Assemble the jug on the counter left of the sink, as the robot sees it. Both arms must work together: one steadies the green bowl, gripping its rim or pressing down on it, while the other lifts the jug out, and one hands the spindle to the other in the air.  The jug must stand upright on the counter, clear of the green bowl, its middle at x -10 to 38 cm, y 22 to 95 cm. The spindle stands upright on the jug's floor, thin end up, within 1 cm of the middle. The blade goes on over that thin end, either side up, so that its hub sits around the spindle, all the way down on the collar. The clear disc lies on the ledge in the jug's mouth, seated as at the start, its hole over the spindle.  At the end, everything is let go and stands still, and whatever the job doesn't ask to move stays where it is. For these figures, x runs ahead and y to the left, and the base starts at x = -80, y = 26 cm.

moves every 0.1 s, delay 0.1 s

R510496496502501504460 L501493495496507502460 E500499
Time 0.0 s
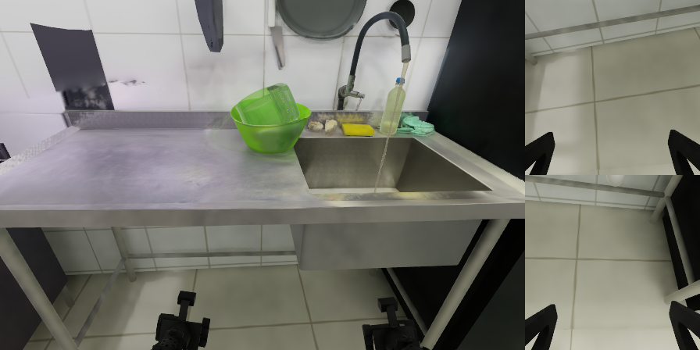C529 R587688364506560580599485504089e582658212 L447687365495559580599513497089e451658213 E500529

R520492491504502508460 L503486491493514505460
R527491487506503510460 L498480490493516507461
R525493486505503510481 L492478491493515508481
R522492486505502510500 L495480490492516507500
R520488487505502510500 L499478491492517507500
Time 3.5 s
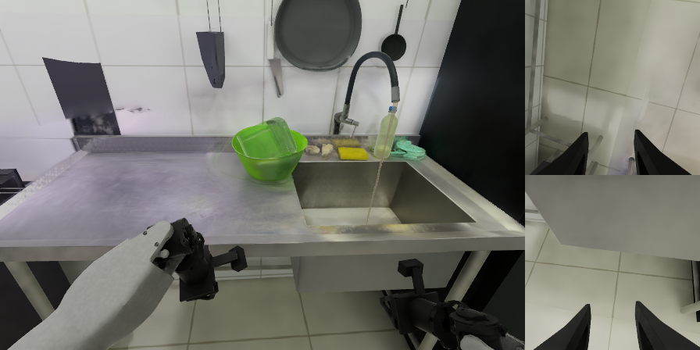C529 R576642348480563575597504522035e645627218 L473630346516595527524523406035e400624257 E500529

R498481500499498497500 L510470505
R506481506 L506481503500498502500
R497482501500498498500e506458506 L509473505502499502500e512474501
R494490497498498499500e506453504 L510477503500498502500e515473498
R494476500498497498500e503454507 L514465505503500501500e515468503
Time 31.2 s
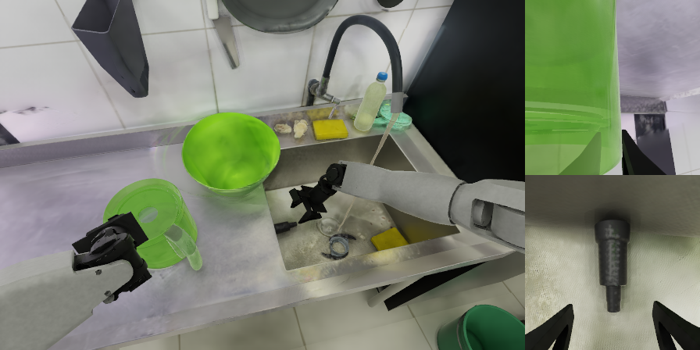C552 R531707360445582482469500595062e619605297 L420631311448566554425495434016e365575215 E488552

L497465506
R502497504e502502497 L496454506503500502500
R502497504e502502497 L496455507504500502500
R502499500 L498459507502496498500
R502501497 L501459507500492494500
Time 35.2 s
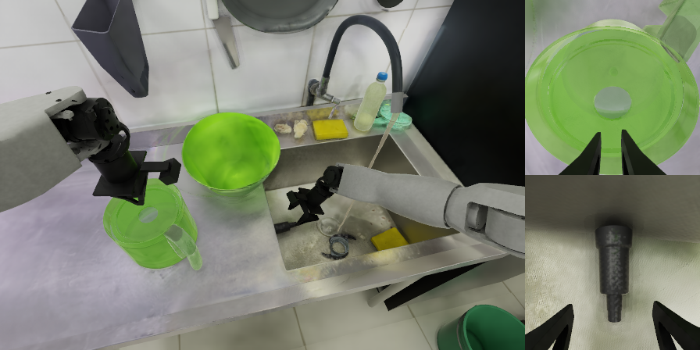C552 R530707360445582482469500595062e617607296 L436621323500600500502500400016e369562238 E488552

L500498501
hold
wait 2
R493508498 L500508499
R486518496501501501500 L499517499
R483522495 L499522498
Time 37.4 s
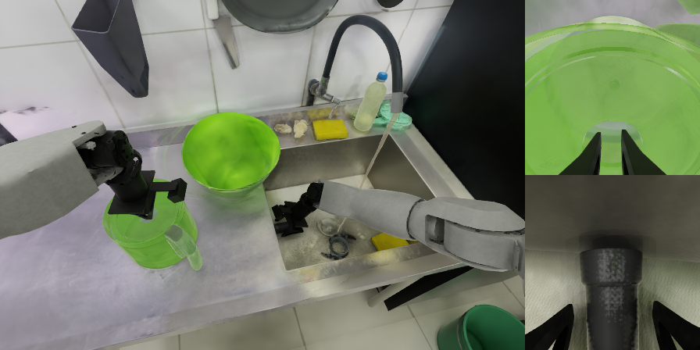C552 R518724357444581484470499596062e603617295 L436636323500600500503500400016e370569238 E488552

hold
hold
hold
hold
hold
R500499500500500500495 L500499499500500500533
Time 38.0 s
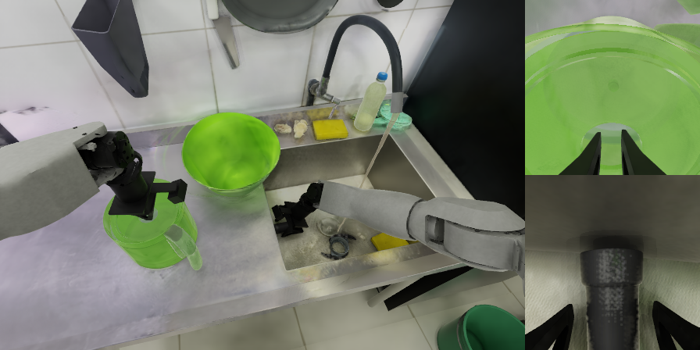C552 R518724357444581484470499596062e603617295 L436637323500600500502500400016e370570238 E488552

R500499500500500500495 L500499500500500500533
R500499500500500500491 L500499500500500500521
R500499501500500500491 L500499500500500500520
R500499501500500500491 L500499500500500500520
R500499500500500500491 L500499500500500500520
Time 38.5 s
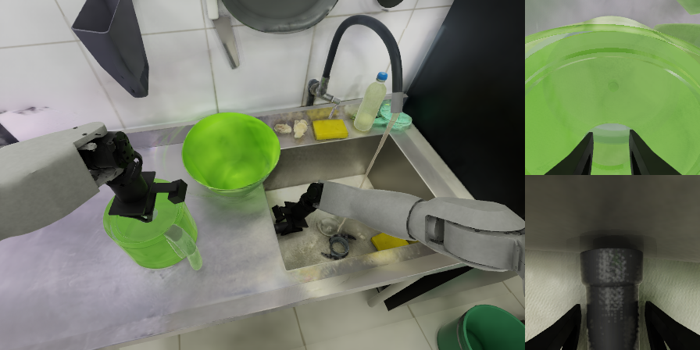C552 R519724357444581484470499595049e603617295 L436637322500600500502499400028e370570238 E488552

R500499499500500500491 L500499500500500500520
R500498500500500500491 L500499500500500500520
R500498501500500500491 L500498500500500500520
R500499500500500500491 L500499500500500500520
R500499500500500500495 L500498500500500500520
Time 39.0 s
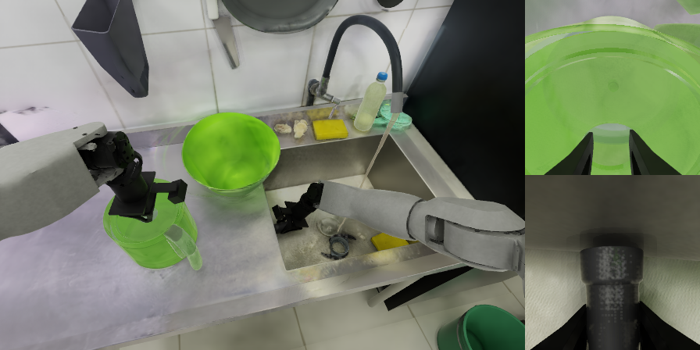C552 R519724357444581484470499596038e603617295 L436637322500600500502499400028e370570238 E488552

R500499499500500500495 L500499500500500500520
R500498500500500500495 L500499500500500500520
R500499500500500500506 L500498500500500500520
L500499500500500500520
L500499500500500500520
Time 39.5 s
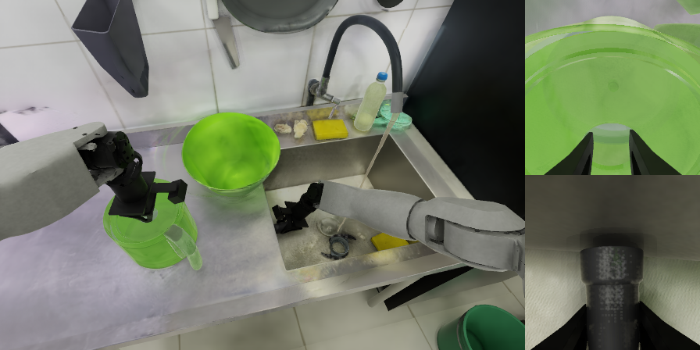C552 R519724357444581484470499596037e604616295 L436637322500600500502499400028e370569238 E488552

L500498500500500500520
R502492501 L500494500500500500520
R505485502 L499490500500500500520
R506479501 L498488500500500500520
R508476504 L498485501501500500520
R509468504502499499500 L499484501501500499520
R508462501504496497500 L499484501501500500520
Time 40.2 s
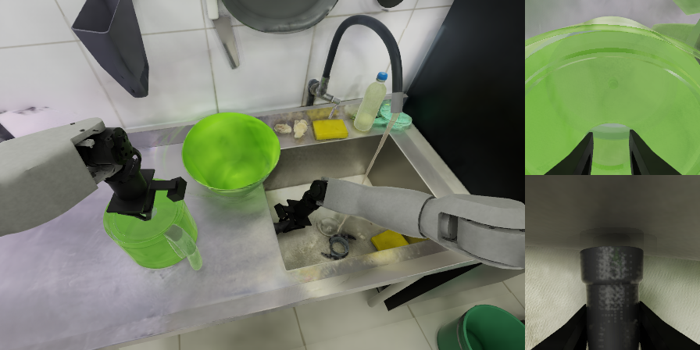C552 R521717356445582483469499595037e610613296 L436634323500600500502500400028e370568238 E488552

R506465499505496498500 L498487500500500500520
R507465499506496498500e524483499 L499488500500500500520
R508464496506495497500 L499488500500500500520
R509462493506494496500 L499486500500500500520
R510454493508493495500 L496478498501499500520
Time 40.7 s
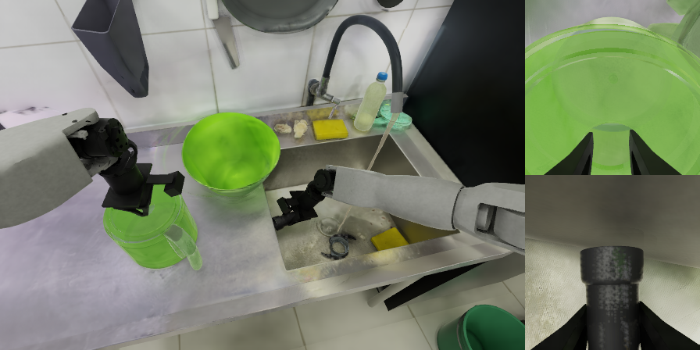C552 R524702353451586486461492592037e621604296 L436630323500600499501499400028e369567237 E488552

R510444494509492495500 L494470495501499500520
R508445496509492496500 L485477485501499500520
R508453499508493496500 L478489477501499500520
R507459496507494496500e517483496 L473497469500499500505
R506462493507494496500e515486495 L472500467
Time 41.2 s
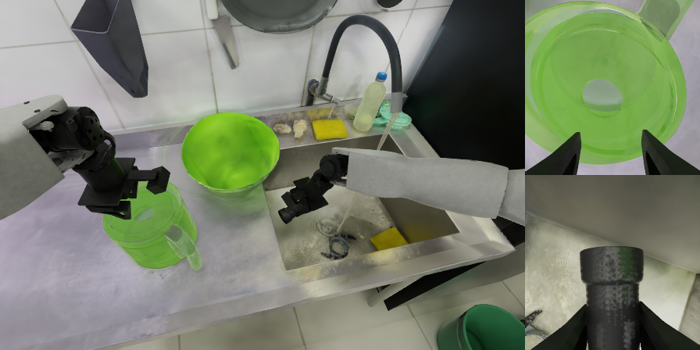C552 R528677350461592494447484583037e633591296 L430621315500600500501500400047e366563228 E488552

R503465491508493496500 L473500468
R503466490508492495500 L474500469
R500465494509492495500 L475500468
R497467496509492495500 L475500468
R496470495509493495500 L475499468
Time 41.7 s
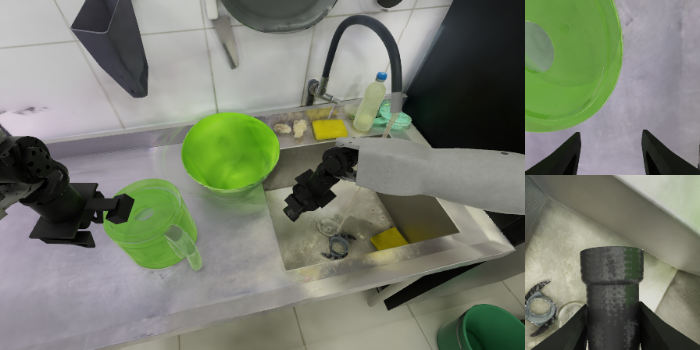C552 R529664346469595501436479573038e638585295 L419621302500600500501500400047e362560210 E488552

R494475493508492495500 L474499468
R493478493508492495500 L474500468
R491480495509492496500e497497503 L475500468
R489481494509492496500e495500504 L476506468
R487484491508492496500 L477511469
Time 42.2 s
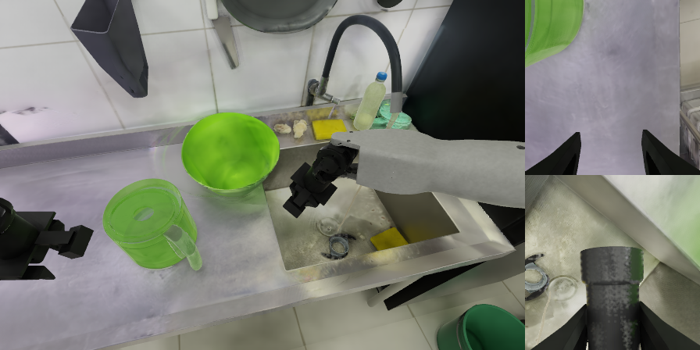C552 R527653344478597513424475560038e638581297 L407622288500600501501501400047e361557191 E488552

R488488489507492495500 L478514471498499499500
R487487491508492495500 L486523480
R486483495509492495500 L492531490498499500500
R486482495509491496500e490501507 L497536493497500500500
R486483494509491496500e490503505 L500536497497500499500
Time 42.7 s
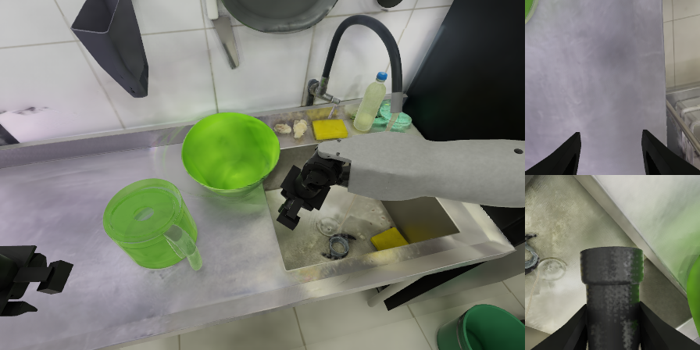C552 R522647340485596524414476545038e634580301 L399633278501600498502498400047e362556180 E488552

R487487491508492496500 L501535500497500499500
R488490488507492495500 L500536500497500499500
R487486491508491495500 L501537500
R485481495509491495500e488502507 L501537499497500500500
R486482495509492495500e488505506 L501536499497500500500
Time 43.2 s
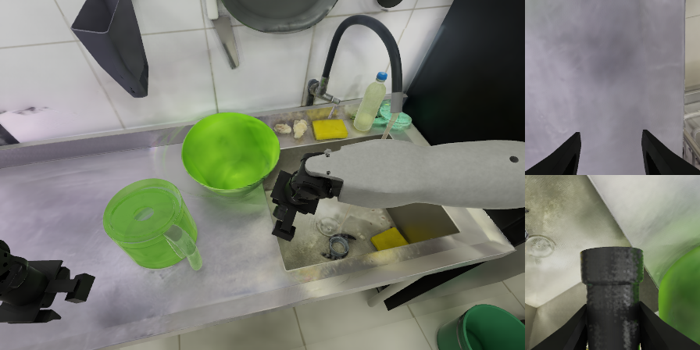C552 R517640337491592538406479528038e628580304 L399653278502600493502493400047e361560187 E488552

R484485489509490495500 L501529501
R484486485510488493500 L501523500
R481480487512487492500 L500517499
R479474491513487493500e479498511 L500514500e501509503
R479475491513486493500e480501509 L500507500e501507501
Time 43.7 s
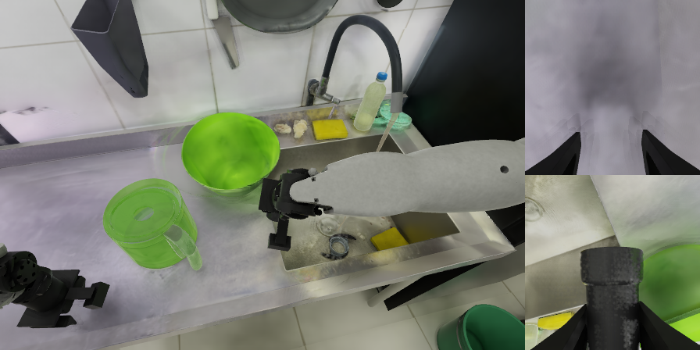C552 R511634333494585552401488509038e622579309 L399664278502600493502492400047e361563191 E488552

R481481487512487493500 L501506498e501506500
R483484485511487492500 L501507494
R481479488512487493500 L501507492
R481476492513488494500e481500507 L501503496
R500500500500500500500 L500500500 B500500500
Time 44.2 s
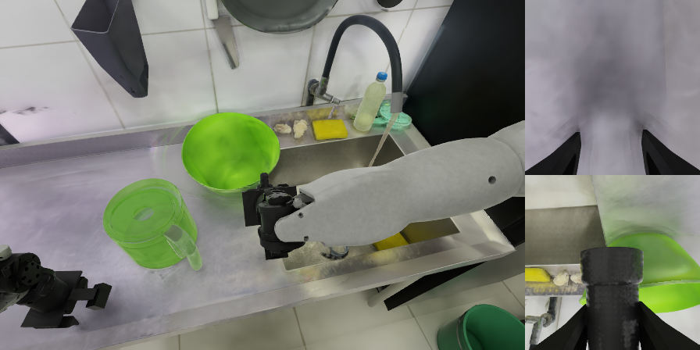C552 R503624328492573568401503485038e613578313 L399665278502600493502492400047e361564191 E488552

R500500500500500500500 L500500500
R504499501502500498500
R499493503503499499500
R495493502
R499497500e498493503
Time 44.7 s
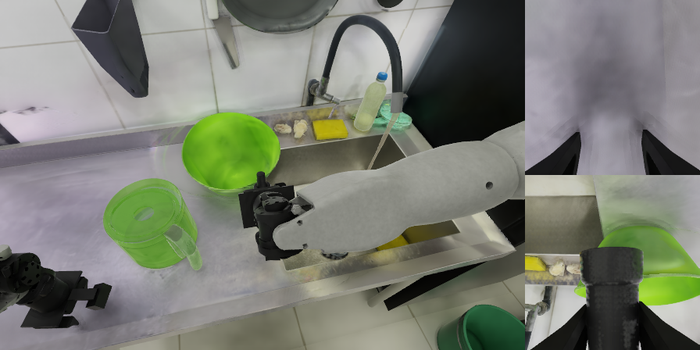C552 R502624328491572569401504484038e612580313 L399665278502600492502492400047e361564191 E488552

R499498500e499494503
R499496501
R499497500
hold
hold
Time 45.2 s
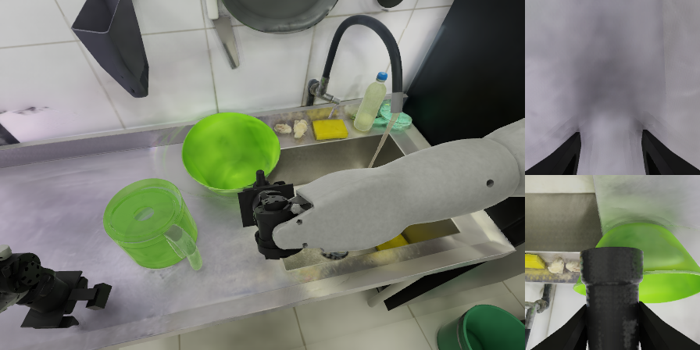C552 R502623328491571570402504483038e612579314 L399665278502600492502492400047e361564191 E488552

L500485500500500500495
L500471501500500500495
L502453503500500500491
L501441506502500500491
L502437507502500501491
L502439505501499501491
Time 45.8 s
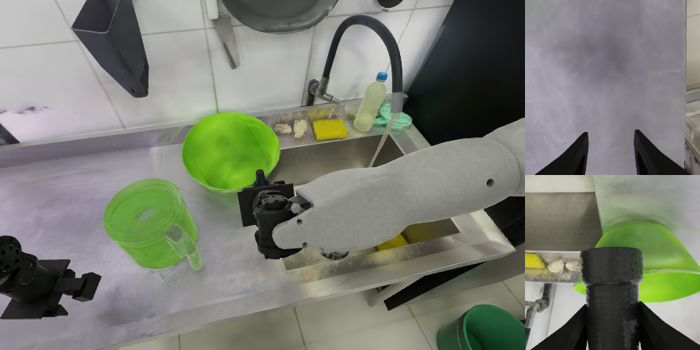C552 R502623328491571570402504483038e612578314 L401649279502600492501492400034e361561188 E488552

L505440508501499500491
L508441511501500500491
L516448522500500501492
L524455530499500501495
L530472536499502501500
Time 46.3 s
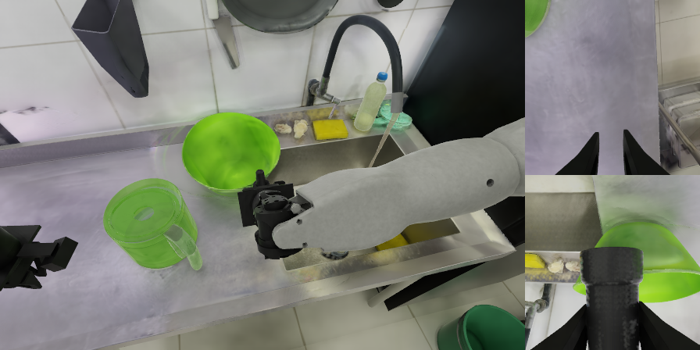C552 R502623328491571570402504483038e612578314 L405620285501599489504489401017e361558193 E488552

L529485535
L526492532499501501500
L516493519
L517495521500501501500
L519497524498500501500
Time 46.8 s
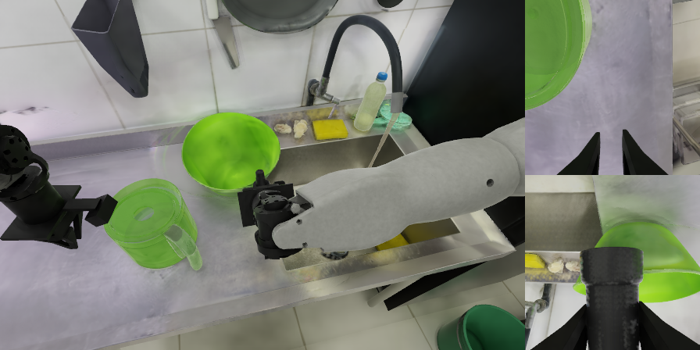C552 R502623328491571570401504483038e612578314 L416617298499599487502487401017e362563213 E488552

L524498531498501501500
L520497522
L519497520499501501500
L518497523
L521497530499500502500e511487541
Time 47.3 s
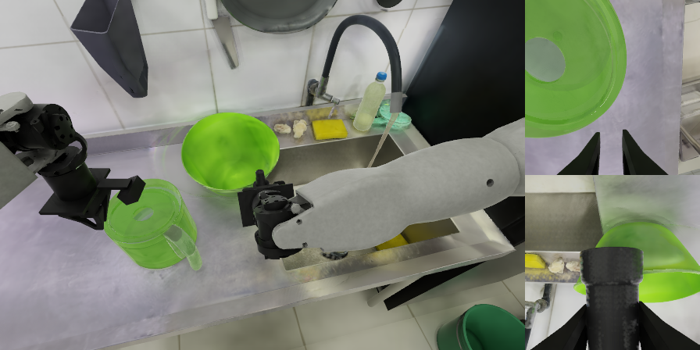C552 R502623328491571570402504483038e611578314 L424617308498599484503484401017e365565226 E488552

L520495521e508482532
L516492520e508480528
L513489523501500501500
L511490520
L512494514
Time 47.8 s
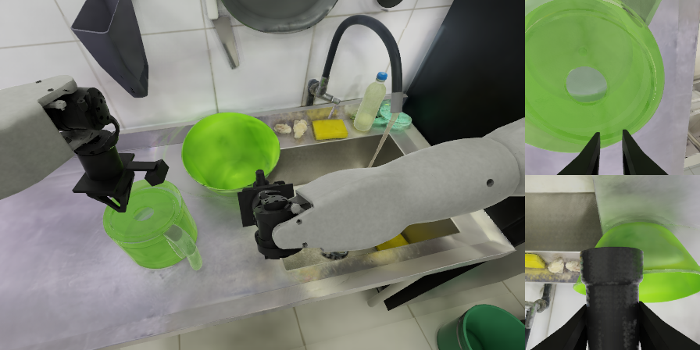C552 R502623328491571570402504483038e611578314 L431618318496598483502483402017e369561240 E488552

L509497508499500501500e505485515
L506497507e504482512
L506493509
L506488512
L506493508
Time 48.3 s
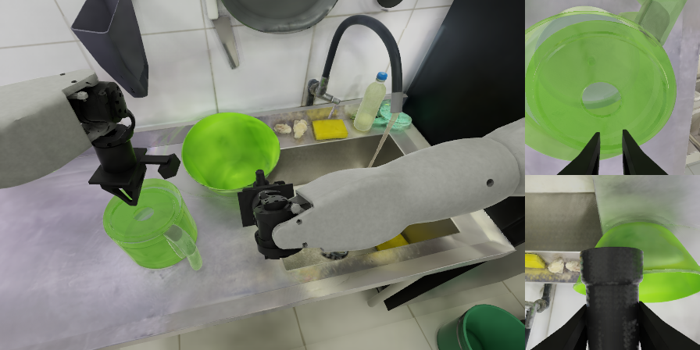C552 R502623328491571570402504483038e611578314 L435618322495598481502481402017e372558246 E488552

L506497506499500500500
L504498504
L503498502e501492504
L501497499e500491501
L500494501
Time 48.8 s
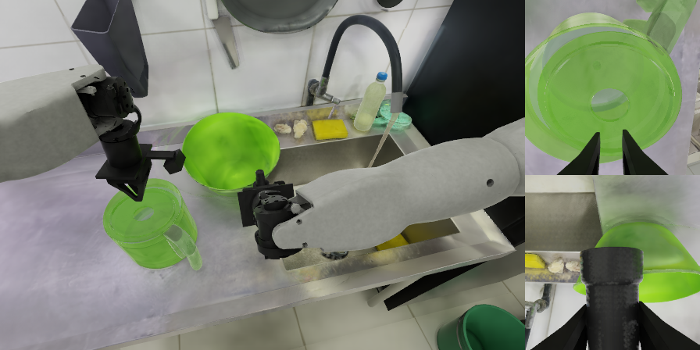C552 R502623328491571570402504483038e611578314 L436619323495598479502479402017e373557249 E488552

L501492503
L501495501
L501498500
L500498499
hold
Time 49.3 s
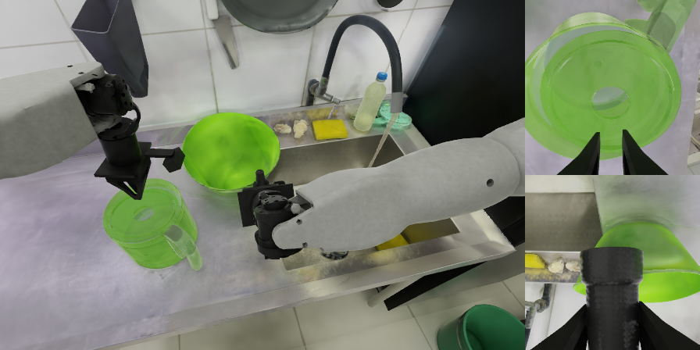C552 R502623328491571570402504483038e611578314 L436618324495598480502480402017e373556249 E488552

hold
hold
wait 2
L499508499
L498517497
L497523495499500499500
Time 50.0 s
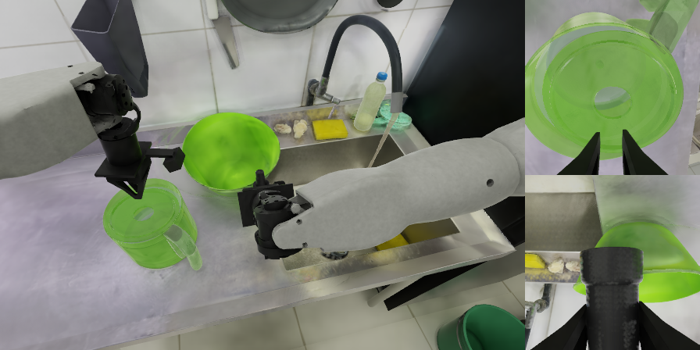C552 R502623328491571570402504483038e611578314 L436618324495598482502482402017e373556249 E488552

L497525493
L497516495
L497512496
L498511498
L498509498
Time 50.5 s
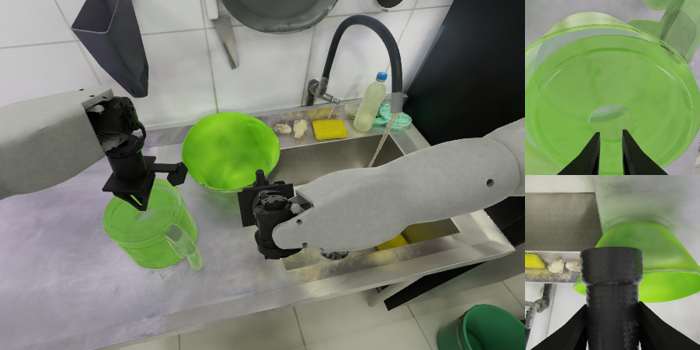C552 R502623328491571570402504483038e611578314 L436627322496598481502481402017e373560248 E488552

L498510497
L497509497
L497509497e500510496
L497509497e500510496
L498511496
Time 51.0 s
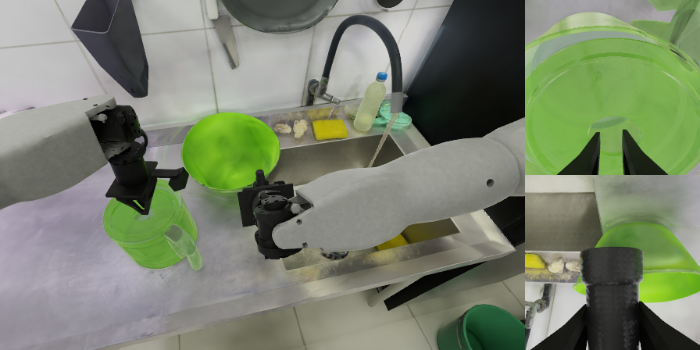C552 R502623328491571570402504483038e611578314 L436631322496598482502482402017e373562247 E488552

L498510496
L498507497
L498503499
L498502499
L498501499
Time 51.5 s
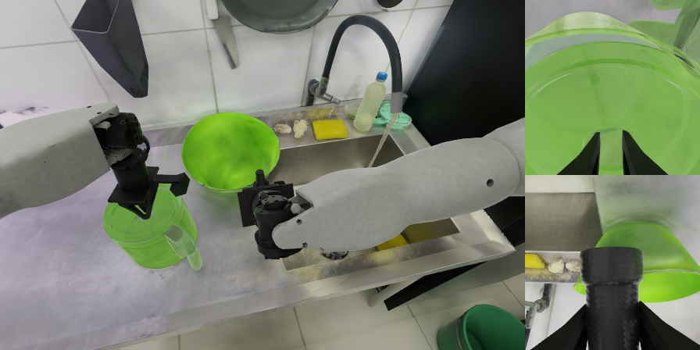C552 R502623328491571570402504483038e611578314 L436633321496598480502480402017e373564247 E488552

L498501500
L498500500
hold
hold
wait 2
L500499500499500499531
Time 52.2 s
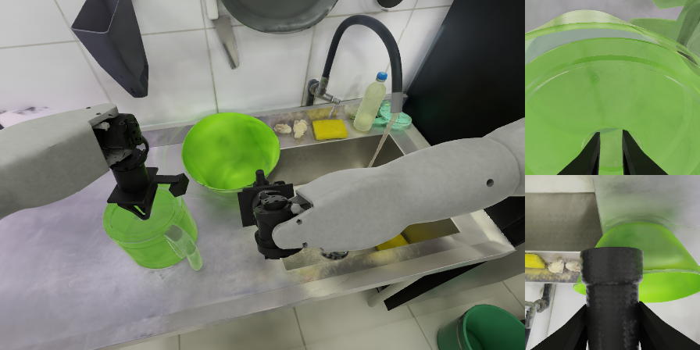C552 R502623328491571570402504483038e611578314 L436634321496598480502480402017e373564246 E488552

L500499500499500499531
L500500500500500500523
L501500500500500500521
L501500500500500500520
L501500500500500500520
L501500500500500500520
L500500500500500500520
L500500500500500500520
L500499500500500500520
L500496500500500500520
L500492501500500500520
L500488502500500500520
L501485503500500500520
L501482504501500500520
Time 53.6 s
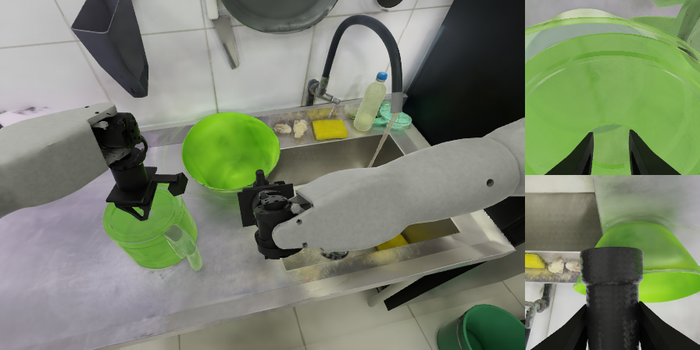C552 R502623328491571570402504483038e611578314 L435634321496598479502479402027e373564246 E488552

L502478504500500500520
L502475504501501500520
L502475506503501499520
L502481503507500498520
L501484502511500498520
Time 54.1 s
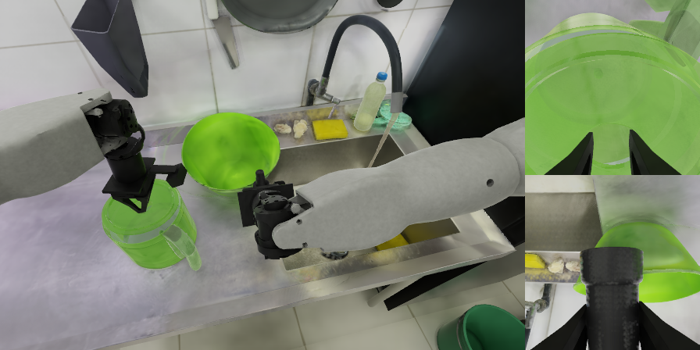C552 R502623328491571570402504483038e611578314 L436627323497598483501483402028e373562246 E488552

L498486499512499498520
L497487498512499498520
L497492496507500499520
L498495496501500499520
L499496499499500500520
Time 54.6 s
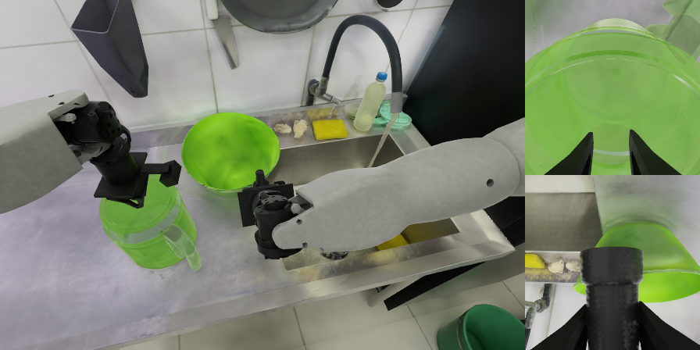C552 R502623328491571570402504483038e611578314 L435623323500600500502500400028e369561238 E488552

L501495500499500500520
L501495501500500500520
L501495501500500500520
L500496500500500500520
L500497500500500500520
L500497500500500500520
L500497500500500500520
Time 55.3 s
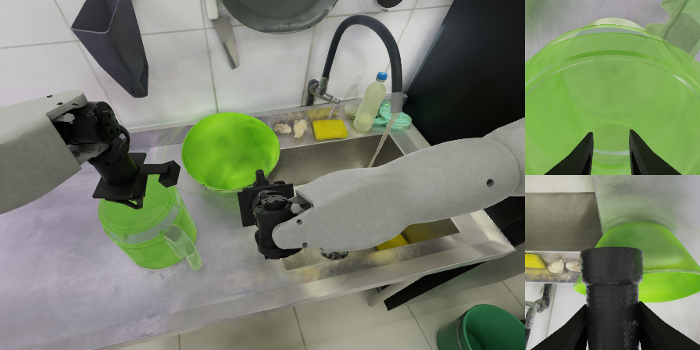C552 R502623328491571570402504483038e611578314 L436622323500600500502500400028e369561238 E488552

L500498501500500500520
L500498501500500500520
L500498501500500500520
L500498500500500500520
L500499500500500500520
L500499500500500500520
L500499500500500500520
R495495497503496497500 L491499488500500500520
R490490494506493495500 L481499476500500500520
R487487493507492495500 L476499471500500500520
R486486492507492496500e488509501 L472500471500498500520
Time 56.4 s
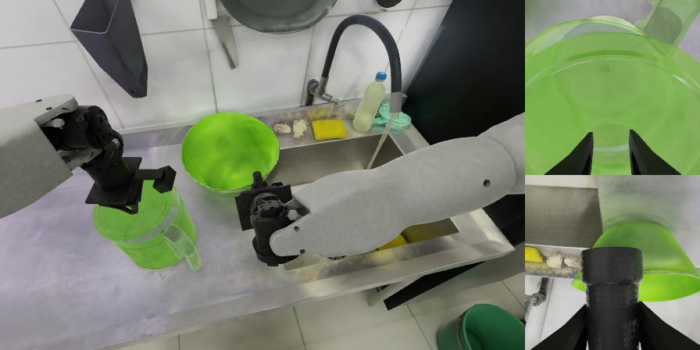C552 R499621326490568573403510477038e609578315 L431621316500600500501500400028e366561231 E488552

R487486492508492495500e489512500 L473501470500499500520
R488493489506492496500 L477501470500500500520
R493499490502495497500 L476501470500499500520
R497497497 L475501470500499500520
R499497501e502511495 L476501471500499500520
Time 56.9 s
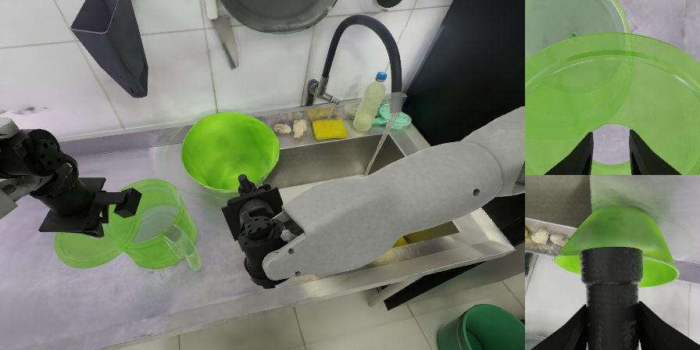C552 R495618324487562577406518470038e604580316 L420621303501600500501500400028e362559213 E488552

R500497501e503514494 L475502471500499500520
R501502499 L475502469500499500520
R502504498 L476501470500499500520
R500497501 L476502470499499500520
R499494502 L476503470500500501520
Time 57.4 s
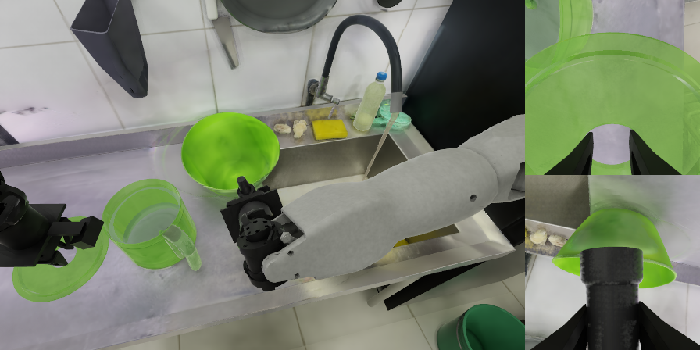C552 R495618323487562577407518469038e604583315 L410621291501600500502500400028e361557196 E488552

R500497501e502509496 L478504471500500501520
Re502509496 L481515474499499500520
R501502499 L483525478498499499520
L487527481497499499520
R499498500 L492530488497499500520
